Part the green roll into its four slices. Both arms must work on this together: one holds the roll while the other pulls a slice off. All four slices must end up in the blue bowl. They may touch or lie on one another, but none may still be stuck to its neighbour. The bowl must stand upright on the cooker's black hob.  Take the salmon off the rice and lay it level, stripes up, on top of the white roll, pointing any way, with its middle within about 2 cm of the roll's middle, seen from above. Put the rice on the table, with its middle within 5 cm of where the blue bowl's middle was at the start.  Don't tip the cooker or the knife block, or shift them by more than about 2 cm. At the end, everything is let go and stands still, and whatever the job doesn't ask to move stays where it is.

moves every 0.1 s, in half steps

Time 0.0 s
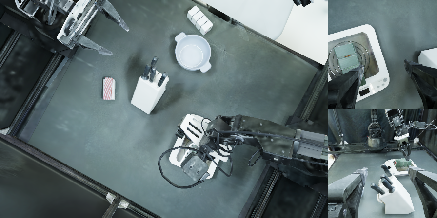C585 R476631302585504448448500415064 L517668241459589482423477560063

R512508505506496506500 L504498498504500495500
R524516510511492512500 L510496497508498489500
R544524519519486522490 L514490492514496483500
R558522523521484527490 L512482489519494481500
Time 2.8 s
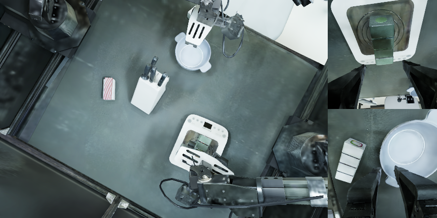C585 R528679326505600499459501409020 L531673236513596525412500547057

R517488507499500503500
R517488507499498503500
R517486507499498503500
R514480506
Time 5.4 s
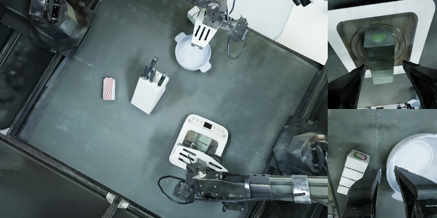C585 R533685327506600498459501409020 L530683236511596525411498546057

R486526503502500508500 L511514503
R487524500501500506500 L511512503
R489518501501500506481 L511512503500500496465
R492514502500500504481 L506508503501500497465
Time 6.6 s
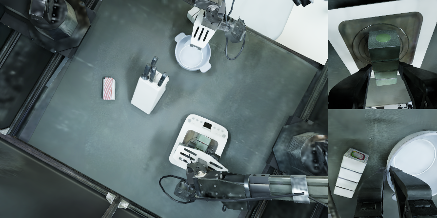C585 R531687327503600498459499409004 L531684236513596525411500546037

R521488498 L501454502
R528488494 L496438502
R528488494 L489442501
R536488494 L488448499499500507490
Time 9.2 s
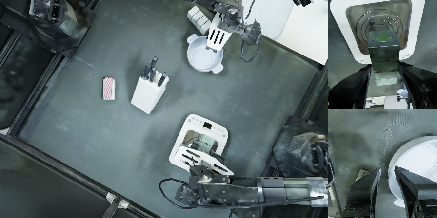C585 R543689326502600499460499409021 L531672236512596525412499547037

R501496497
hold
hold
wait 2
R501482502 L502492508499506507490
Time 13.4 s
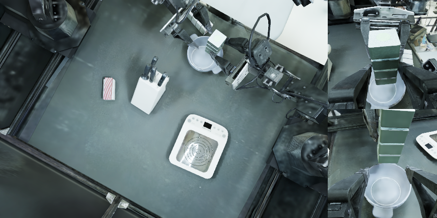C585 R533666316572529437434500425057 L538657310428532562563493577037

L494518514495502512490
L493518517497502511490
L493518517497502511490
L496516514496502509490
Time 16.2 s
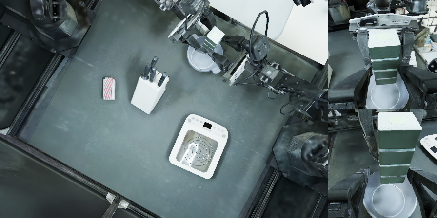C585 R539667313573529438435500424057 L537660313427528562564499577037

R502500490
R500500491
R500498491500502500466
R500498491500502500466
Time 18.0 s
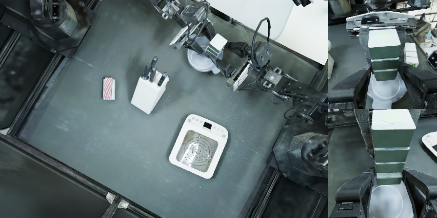C585 R540673309573534441438499422038 L541662308426530560563499577037

R505566513521476534490 L563476457506502506490
R507560510520476533490 L568486457
R511552499521478530490 L562500462
R513550495520480528490 L552502470
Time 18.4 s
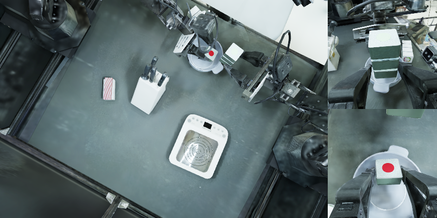C585 R541683310572555457450498414038 L550659300425527561563499578037

R516544500519482526490 L534504484
R517538502517482523490 L522506495
R515530503514486517490 L514506501
R514522501514490513490 L511504503
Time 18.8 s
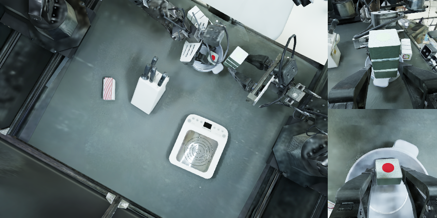C585 R543689309567568469460497408038 L552659299425527561563499578037

R509512504511496508490 L511504503
R506504506510500502490 L513506502
R504502507506502499514 L509504504
R504502507504500500512 L506502503
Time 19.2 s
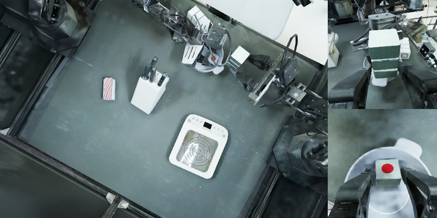C585 R544691309565570471461499408044 L553660299426527562564499577037

R505500504502500499509
R504498507
R502500504
R500500504
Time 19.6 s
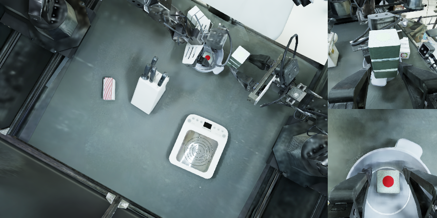C585 R544691309565570472461499408048 L553660299426527562564499577037

R494486506
R487470509501502497500
R480444513493508488500 L492504506
R471428518488514477500 L483506514
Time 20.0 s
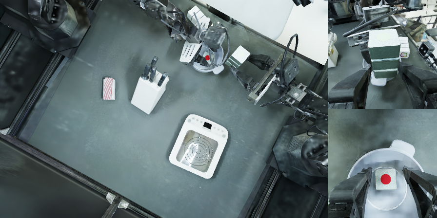C585 R542686309566567468455501411048 L554661300427528562565500576037

R469422526479514473500 L468510524
R469422530476514472500 L452508533
R468422529476516472505 L442510540
R468430524479516473505 L441510543
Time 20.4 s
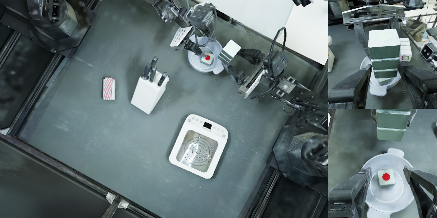C585 R538675312572553454446499416050 L549663304427529563565500576037

R475450518485512481500 L452506533
R479458516487510484500 L459504524
R477464512488510486500 L464502522
R478466514490508485500 L465500519
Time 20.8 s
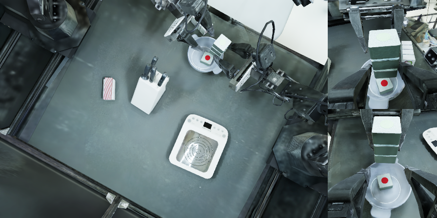C585 R535666315573539444439499421053 L542665310427529563565501576037

R483470514492506489500 L470500516
R485480510494504492500 L474498511
R487482509494504494500 L477498508
R486484512494504494500 L477496508
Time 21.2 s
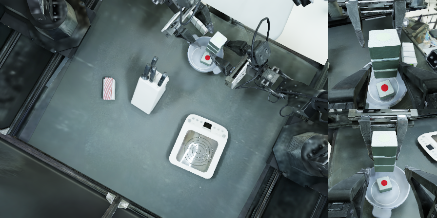C585 R534662315572534440436499423053 L540666312427528563566501576037

R486482512496504493500 L477498508
R486482512496504493500 L477498508
R487482509494504492500 L477498508
R489488508495502496500 L480496506
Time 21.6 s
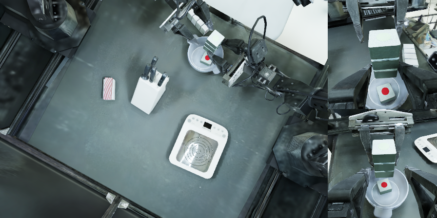C585 R533660316572529437434500425053 L538666313427528563565501576037

R491494509 L485496501
R493496508 L487496500
R494496506 L488496499
R494498506 L488494499
R494498506 L488494499
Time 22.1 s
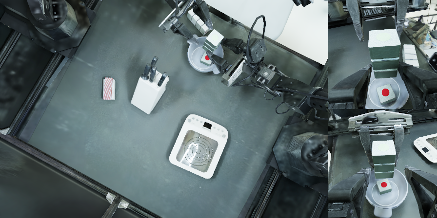C585 R532659317571529436433500426053 L538666313427528563565500576037

R496498505 L488496499
R497498504 L493498499
L496498500
hold
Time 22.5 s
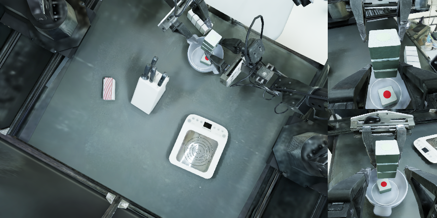C585 R532659317572529437434500425053 L536665313427528562564500577037

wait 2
R510502493
R517506486
R527508479
R533510469
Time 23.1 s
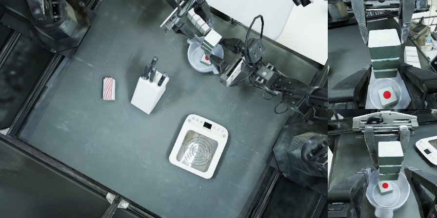C585 R534660316573528438435499424053 L536665313427527562564500576037

R532510467
R530510471
R521506480
R513504486
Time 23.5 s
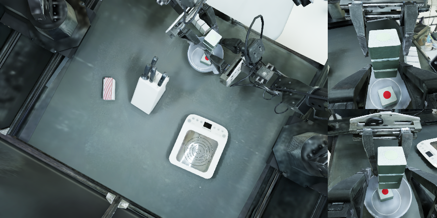C585 R537661313573529437435499424053 L536665313427527562564500576037

R509502491
R509502491
R505500493501502497470
R502502495502500499470
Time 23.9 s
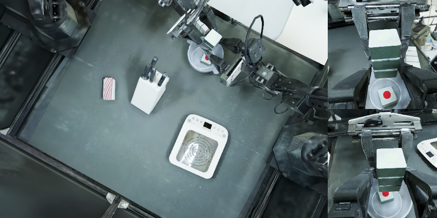C585 R538661312572528437434500425040 L537665313427528562565500576037

R501500497500500500481
R501500502500498500486
R501500502500500500487
R501500502500500500487
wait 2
L499506498
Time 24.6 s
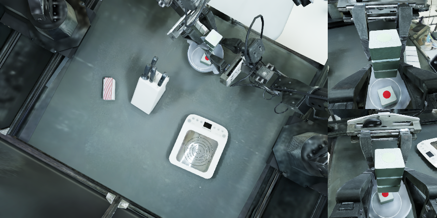C585 R538661312572529437434500425037 L537666313427528562565500576037

L500514500
L500518500
L500522500
R490494510 L500530500495498491490
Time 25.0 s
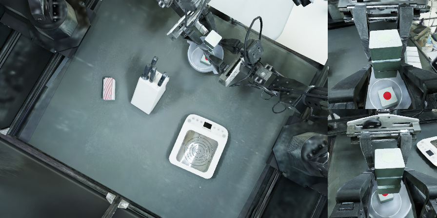C585 R538662312572530437434500425037 L536667314426526562564499577037

R476492519 L500538500491494487490
R460492535 L498552496486488478490
R443496551 L497552504484484475490
R435500556 L498554510481482469490
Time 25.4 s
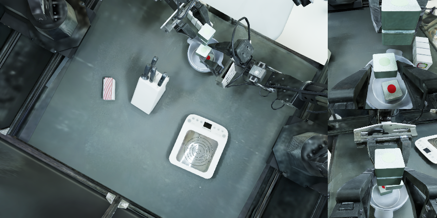C585 R532661318572528437434500425037 L533675312424540552556498583037

R432500555 L500554513482482467490
R440502546 L500552516485482467490
R449504536 L498550517486482469490
R465506519 L497542520487484471490
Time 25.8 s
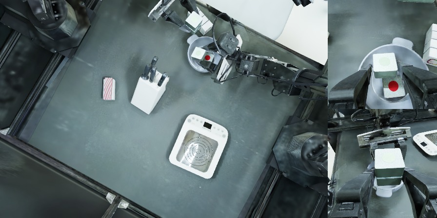C585 R524660325572528437434500425037 L531684312427558537545499589037

R479506507 L497538520490486473490
R487506500 L499528519493488479490
R488506499 L501522518494490480490
R489506501 L503514514498494488490
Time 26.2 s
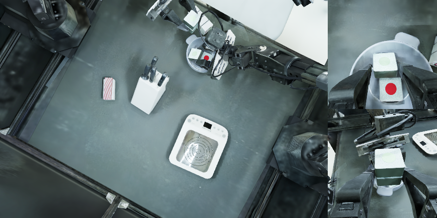C585 R523660325572528437434500425037 L529689314432568527538500593037

R489506501 L508506514501498493490
R492504502 L509500513503502496514
R496502502 L507498512502504499512
L507498512502504499509
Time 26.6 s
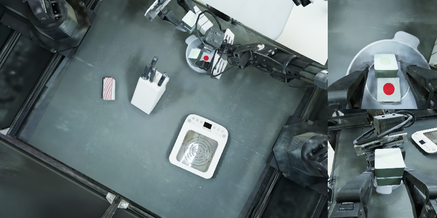C585 R522661326572528437434500425037 L529689314433570526536499593047

L507498512
L505498509
L506498506
L510482502501504502500
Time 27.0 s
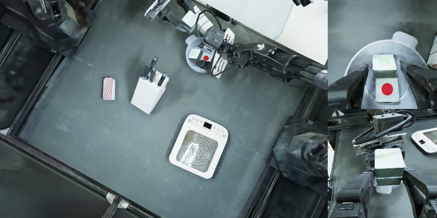C585 R522661326572528437434500425037 L529689315434570527537499593047

L518466499502504504500
R508504494 L526444493508510514500
R516506487 L531430486514516522500
R529514473 L532424483515522528500
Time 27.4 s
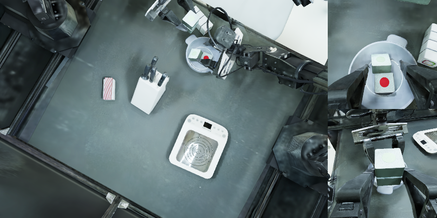C585 R523661325573528438435500424037 L533681314430563535542496591047

R540518460 L533424480514524531500
R550522450 L534426479515526533505
R553520451 L534432479514524531505
R541514462 L525452484508518523500
